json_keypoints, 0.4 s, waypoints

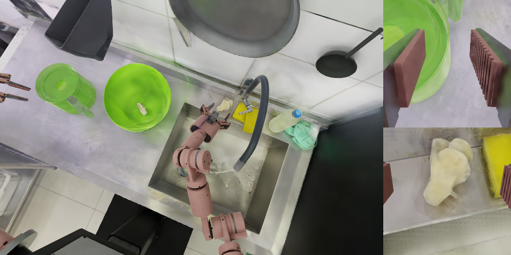R 638 -146 332, 77 -18 -61, -23 -97 0, 69. L 382 510 478, 20 -57 -79, -94 -33 1, 31. Camera 357 -134 1175, 19 8 -98, 38 -92 0
{"right": {"points": [545.1, -124.2, 405.4, 648.1, -102.8, 332.4, 627.2, -189.6, 332.1]}, "left": {"points": [358.4, 578.8, 573.7, 358.0, 501.4, 478.5, 406.3, 518.5, 478.2]}}

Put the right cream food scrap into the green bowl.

{"right": {"points": [581.8, -137.1, 352.8, 685.0, -115.6, 280.0, 664.0, -202.6, 279.6]}, "left": {"points": [358.4, 579.0, 573.7, 357.4, 501.4, 478.5, 407.0, 519.0, 478.1]}}
